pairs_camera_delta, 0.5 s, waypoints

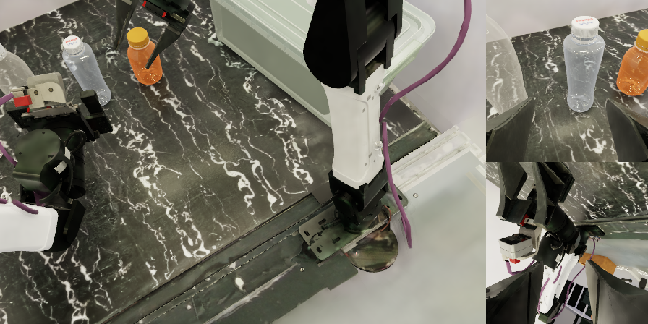R -153 -165 600, -50 62 60, 86 43 27, 45. L -299 -110 718, -21 -88 42, 98 -18 10, 74. Camera 705, 0 -47 -88

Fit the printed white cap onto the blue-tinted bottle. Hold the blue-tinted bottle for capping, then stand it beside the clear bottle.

R: position x=+0 y=+0 z=+0 rotation rx=-0.2 ry=+0.4 rz=+0.0 grip=+1 | L: position x=-2 y=+1 z=-3 rotation rx=-0.2 ry=-0.8 rz=-0.3 grip=+1
